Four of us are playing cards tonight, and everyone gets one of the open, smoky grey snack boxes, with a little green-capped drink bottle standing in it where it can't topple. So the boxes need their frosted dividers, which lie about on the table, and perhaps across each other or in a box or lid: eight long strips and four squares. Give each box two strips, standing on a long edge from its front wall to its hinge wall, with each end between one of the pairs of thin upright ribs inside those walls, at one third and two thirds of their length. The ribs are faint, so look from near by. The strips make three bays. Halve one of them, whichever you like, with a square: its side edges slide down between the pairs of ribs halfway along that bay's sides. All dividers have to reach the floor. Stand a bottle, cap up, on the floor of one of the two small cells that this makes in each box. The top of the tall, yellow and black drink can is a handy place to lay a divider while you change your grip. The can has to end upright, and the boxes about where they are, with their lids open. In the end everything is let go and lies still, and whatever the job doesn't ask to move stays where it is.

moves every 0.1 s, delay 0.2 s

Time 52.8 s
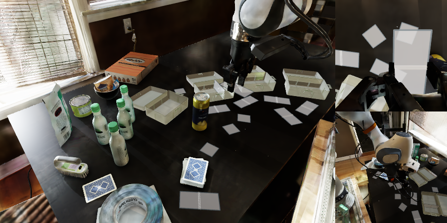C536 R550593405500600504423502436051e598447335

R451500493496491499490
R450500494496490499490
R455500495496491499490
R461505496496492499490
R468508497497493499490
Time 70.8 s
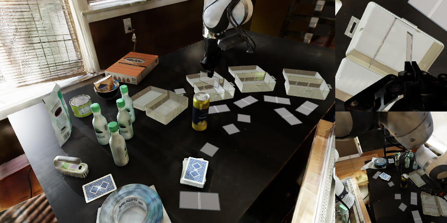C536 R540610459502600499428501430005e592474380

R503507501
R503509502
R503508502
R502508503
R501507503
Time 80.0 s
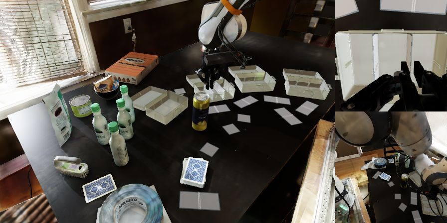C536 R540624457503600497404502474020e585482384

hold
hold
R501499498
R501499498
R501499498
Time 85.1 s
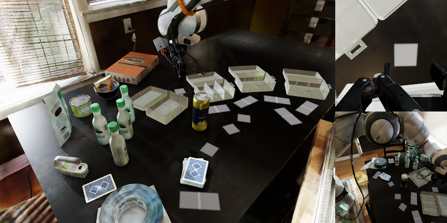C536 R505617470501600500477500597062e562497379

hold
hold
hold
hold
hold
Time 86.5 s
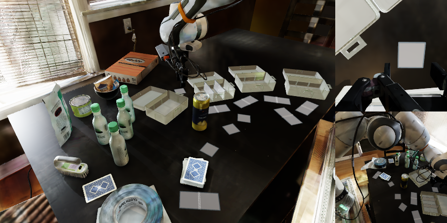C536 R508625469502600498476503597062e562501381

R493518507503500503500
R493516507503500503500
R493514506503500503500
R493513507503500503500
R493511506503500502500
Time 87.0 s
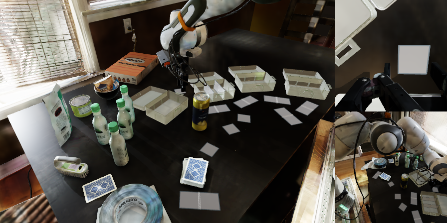C536 R508631469502600498476503597062e561506382

R494510506502500502500
R494510506503500502500
R494508506502500503500
R494506505502500503500
R494504506503500503500
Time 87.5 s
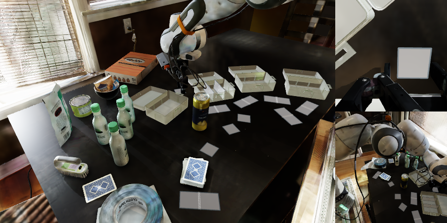C536 R508634470502600498476503597062e561509383

R494503505503500502500
R494503505503500502500
R494503504503500502500
R495503504
R497503502
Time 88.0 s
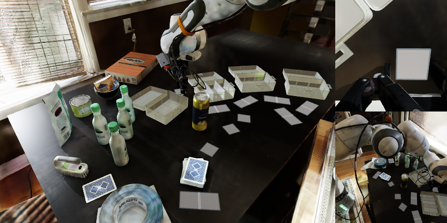C536 R508635470502600498476502597062e561509383

hold
hold
hold
hold
hold
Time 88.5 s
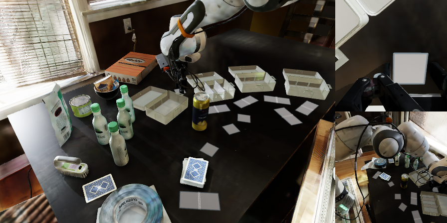C536 R506636471500600500476500597062e561510383

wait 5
R501499500500500500460
R501499500500500500460
R501499500500500500460
R502501499499500500460
R502502499499500500460
R502502499499500499460
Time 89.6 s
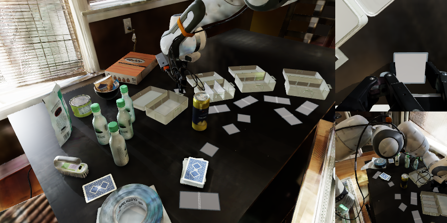C536 R506635471500600500476500597048e561510383

R501501499500500499460
R501501498
R501501498
R501501498
R501501499
R501493499
R501485499
R503465492500504499490
R505445484500507499490
R509429473499511499490
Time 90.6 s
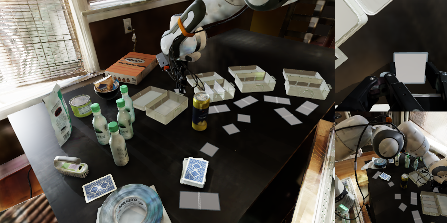C536 R506635471500600500476500597048e561508383

R513420463499512499490
R514438465498510499490
R518440459498510499490
R520442454498511499490
R523442446498513499490
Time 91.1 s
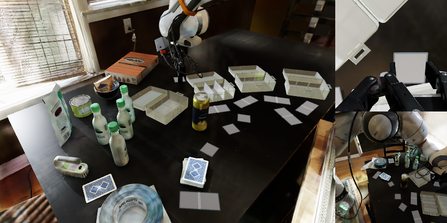C536 R506615467499600502486498599048e563492377

R523440438498514500490
R519453449498511500490
R520465449499510500490
R521476449499509500490
R522483448500510500490
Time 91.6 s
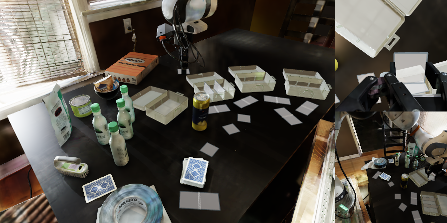C536 R510599452500600501499499600048e567474365

R521487447501510501490
R520488447502510502490
R521489447502510502490
R521489447502510502490
R521489449502509502490
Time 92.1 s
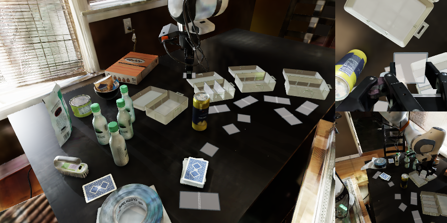C536 R515596435502600498510502600048e571464356

R519489453502509502490
R516489463502507502490
R514493470502507502490
R512497477502506502490
R510500482502506502490
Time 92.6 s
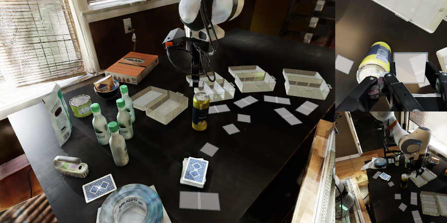C536 R520596418502600498519502598048e577457348

R509501485503505502490
R507499488503505502490
R506498490502504502490
R505497492502504502490
R505496493502504502490
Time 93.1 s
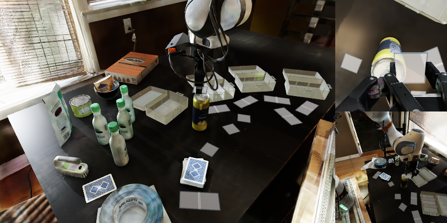C536 R522599412502600498523501597048e578455345

R505497493502504502490
R504496493502503502490
R504496495502502502490
R504496496502502502490
R504496497
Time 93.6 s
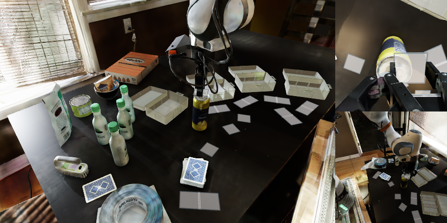C536 R523599410502600499526501597048e579455345

R504496497
R504496498
R504496498
R503496499
R501496500
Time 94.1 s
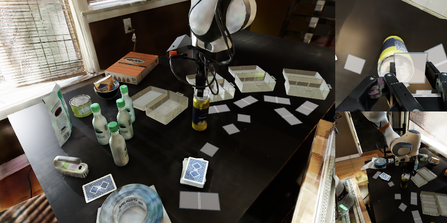C536 R524599409501600500527500596048e579455344

R499496501
R498498501
R498499501
hold
hold
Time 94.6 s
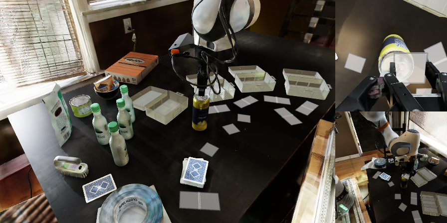C536 R524598408500600500527500596048e581454343

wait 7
R500504501
R501506501
R501506501
R501506501
R500505501499500500518
R500504501499500500518
R499503501500500500518
R499502502500500500512
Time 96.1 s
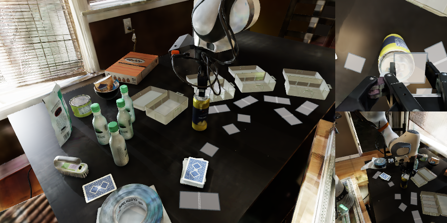C536 R525599408500600500527500596051e580454343

R499502502
R499502502
R499501502
R499501502
R499500502
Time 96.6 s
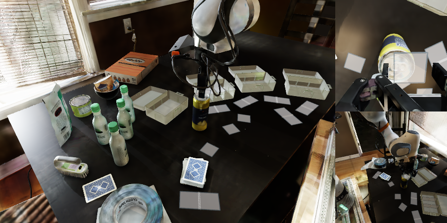C536 R525599408501600500528500596066e580454343

hold
hold
hold
R500493500
R500486500
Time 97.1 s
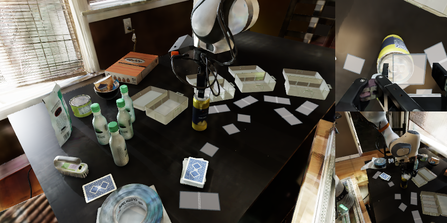C536 R524600409500600500528499596066e580454343

R501478501
R503471500
R507474501491499502500
R509478501483499503500
R510484503476499505500
R508488507473499506500
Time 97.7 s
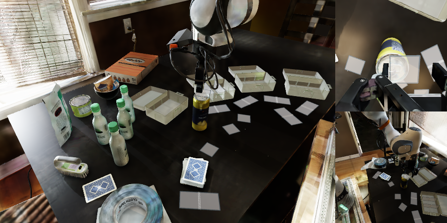C536 R523595410498600498528502596066e581454343

R505493508472499507494
R502498508472498507494
R500501507472498507492
R499502507471498507500
R499502508471498507493
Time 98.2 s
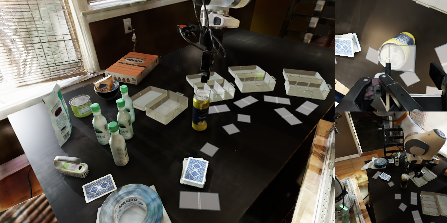C536 R527590413489594468527534590060e581457351

R499501509471498507500
R500502510471498507493
R500503509471498507500
R500505508470498507494
R501506507470498507500
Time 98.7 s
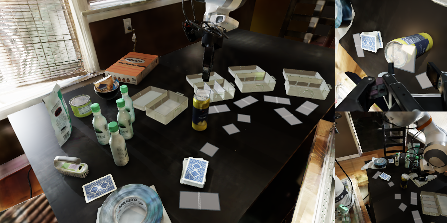C536 R527591416481577439521564574051e577469367

R501507506470498507493
R501508506471498507500
R501505505478498504500
R501504505479498504500
R501502503479498504500
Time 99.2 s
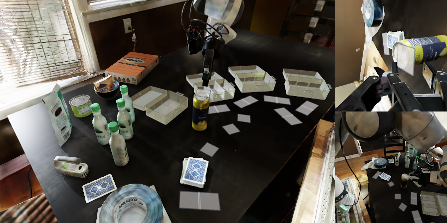C536 R527594417474550417513587548042e577488384

R500499502481498503500
R502501503480498502500
R503501503478498502500
R503500504480499501500
R504500504486499499500
